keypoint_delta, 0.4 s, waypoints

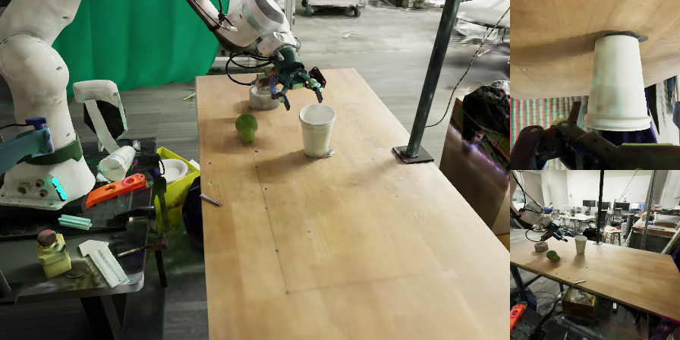R 136 507 987, 29 49 -82, 96 -9 28, 85. Camera 612, 0 59 81, 100 0 0

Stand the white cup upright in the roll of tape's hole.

R525545426500502500500501499
